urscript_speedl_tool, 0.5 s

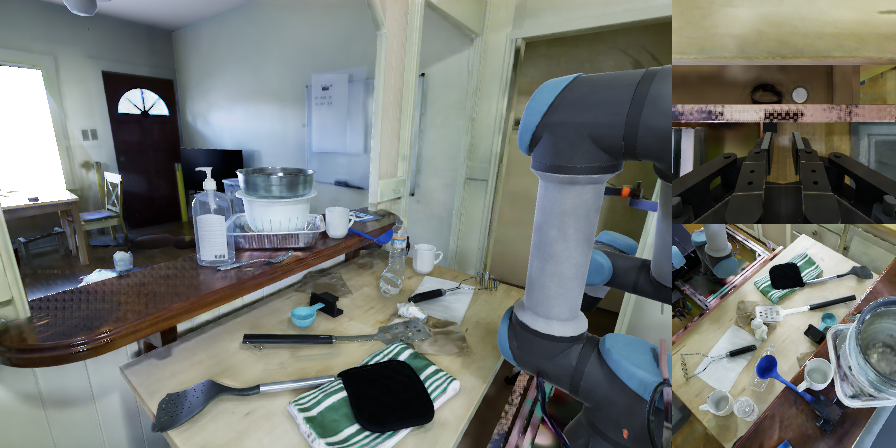R 598 517 757, -20 97 17, 65 0 76, 18. Camera 525, 0 28 96, 100 -2 0

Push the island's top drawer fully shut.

speedl(in_tool([-0.034, 0.006, 0.144, -0.01, -0.04, -0.01]), a=5)
rq_move(254)
